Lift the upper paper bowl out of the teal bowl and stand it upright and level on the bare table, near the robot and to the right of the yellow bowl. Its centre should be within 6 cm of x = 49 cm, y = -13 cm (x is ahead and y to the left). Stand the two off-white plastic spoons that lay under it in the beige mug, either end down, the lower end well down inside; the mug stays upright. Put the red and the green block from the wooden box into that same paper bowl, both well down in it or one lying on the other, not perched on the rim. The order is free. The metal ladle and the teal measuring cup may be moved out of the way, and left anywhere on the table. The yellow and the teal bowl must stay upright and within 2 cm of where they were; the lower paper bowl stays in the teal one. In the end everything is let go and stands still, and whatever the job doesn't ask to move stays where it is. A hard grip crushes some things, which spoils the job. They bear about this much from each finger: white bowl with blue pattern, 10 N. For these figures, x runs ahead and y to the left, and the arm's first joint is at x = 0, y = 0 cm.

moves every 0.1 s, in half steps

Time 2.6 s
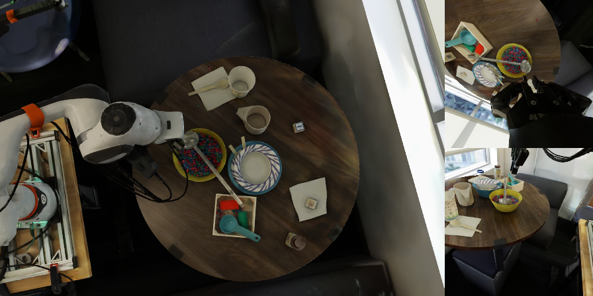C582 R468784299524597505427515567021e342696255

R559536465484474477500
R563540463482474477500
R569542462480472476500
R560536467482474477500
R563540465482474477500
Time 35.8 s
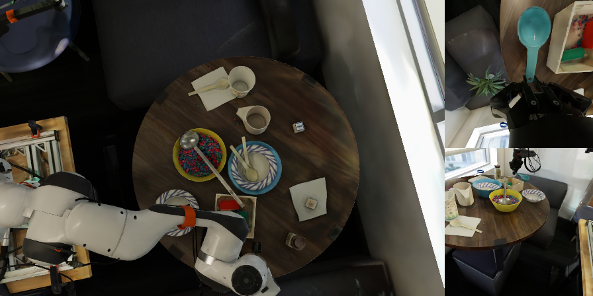C582 R525821205515599497517500599022e404734244

R498496502
R496496502
R496498502
R496498502
R496498502
R496498502
R496498502
R496498502
R496498502
R496498500
R496498500
R496498500
R496500500
R496500500
R496502500
hold
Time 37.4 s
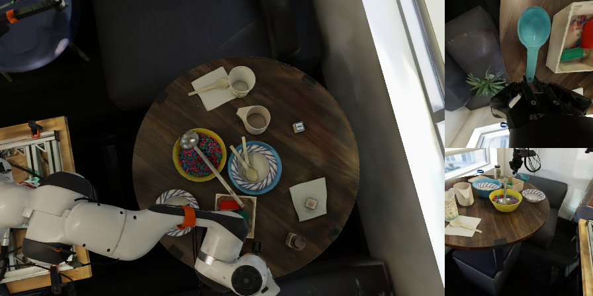C582 R525821205514599498517500598022e404733244

hold
hold
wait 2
R502512500
R502520500
R504528500
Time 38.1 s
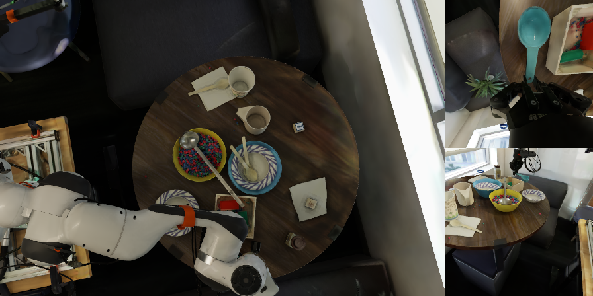C582 R524822206514599498517499598022e403733244

R506528498
R508526495
R510526495
R512526495
R514528495
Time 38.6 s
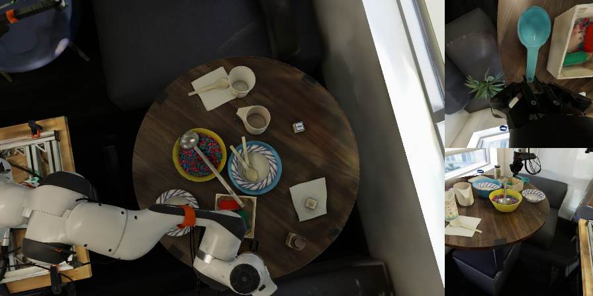C582 R523825206513599498518499598022e403733244

R516526495
R515520493
R515516493
R515512493
R515510493
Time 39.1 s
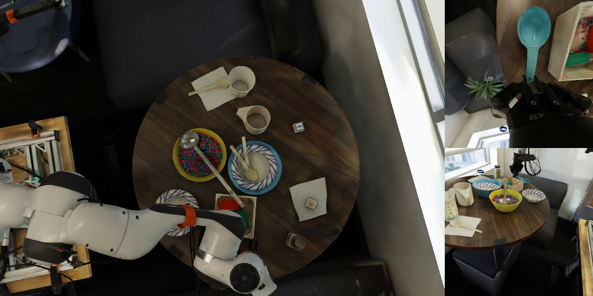C582 R523827206513599498518500598022e404734244

R515510493
R514510495
R512508495
R510502497
R508498497
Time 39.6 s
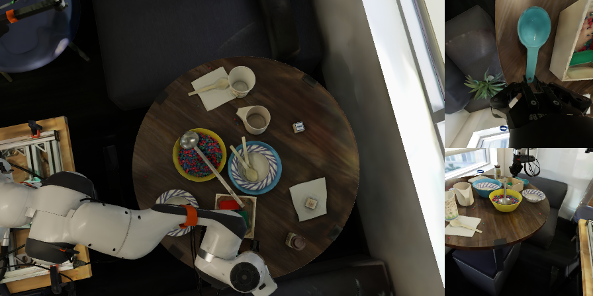C582 R525829206514599497518500598022e405735244

R506496498
R502496498
hold
R496500496
R496500496
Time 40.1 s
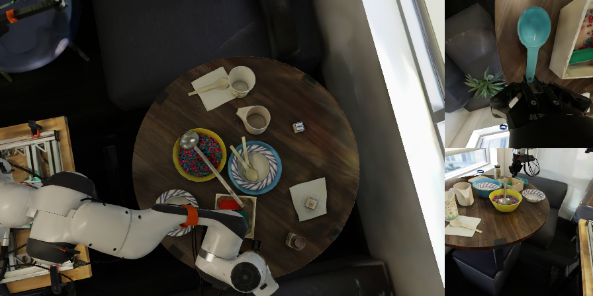C582 R526828206515599497517500599022e405735244

R496500498
R496500498
hold
hold
hold
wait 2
